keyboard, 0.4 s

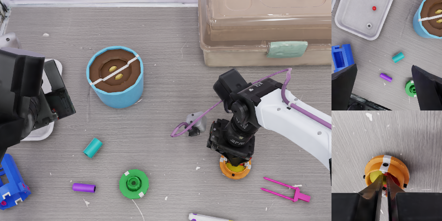R 131 821 251, -28 94 -17, 22 23 95, 8. L -269 598 287, -26 73 63, 93 1 38, 90. Camera 856, -3 90 42, 100 4 0

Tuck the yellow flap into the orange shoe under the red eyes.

R> d1 w1 i6 e3 l2 x6
